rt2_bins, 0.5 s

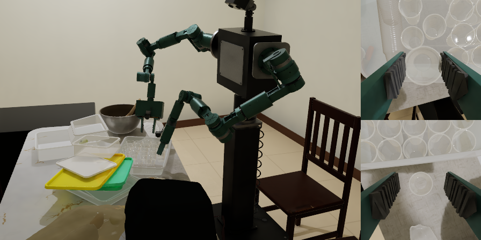R 375 -294 85, 22 37 -90, 86 -51 0, 58. L 394 0 95, 34 -14 -93, -42 -91 -1, 41. Camera 902 1676 888, -32 -88 -34, -94 34 0

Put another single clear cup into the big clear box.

0 128 128 124 128 128 128 70 128 128 126 127 129 128 134
